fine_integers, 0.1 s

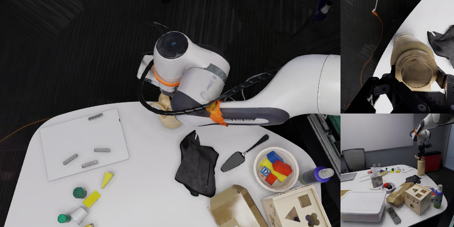R 558 -394 217, 0 0 -100, -10 99 0, 68. Camera 685 -73 1189, -10 -27 -96, -93 36 0
55812,-39413,21687,1605,-31351,12,6845

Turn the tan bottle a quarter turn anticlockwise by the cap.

55811,-39404,21691,1606,-31392,32,2781
